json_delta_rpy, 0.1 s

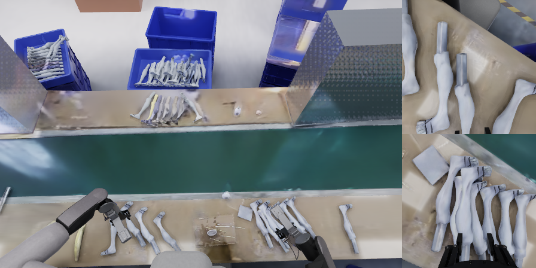R 245 -414 116, 37 1 -93, 48 -86 18, 38. L 296 325 82, -11 -8 -99, -57 82 0, 40. Camera 78 -29 1309, 49 -2 -87, -3 -100 1

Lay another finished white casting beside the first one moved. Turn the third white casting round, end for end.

{"right": {"position": {"x": -0.7, "y": 3.7, "z": -0.6}, "rotation": {"roll": -0.1, "pitch": 0.0, "yaw": 0.2}}, "left": {"position": {"x": 0.9, "y": -0.7, "z": -0.2}, "rotation": {"roll": 0.0, "pitch": -0.1, "yaw": 0.6}, "grip": 0.58}}
